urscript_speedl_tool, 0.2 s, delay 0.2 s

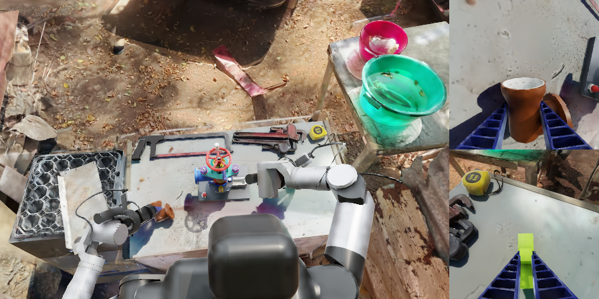R 300 1116 441, 64 66 39, 53 -1 -85, 16. L -297 1169 300, 33 80 50, 80 -52 31, 43. Camera 1204, -1 90 44, 100 2 0

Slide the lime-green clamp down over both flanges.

speedl(in_tool([0.035, -0.082, -0.120, 0.13, -0.03, -0.07]), a=5) # right
rq_move(255) # right
speedl(in_tool([0.029, 0.063, -0.026, -0.10, 0.35, 0.21]), a=5) # left
rq_move(187) # left
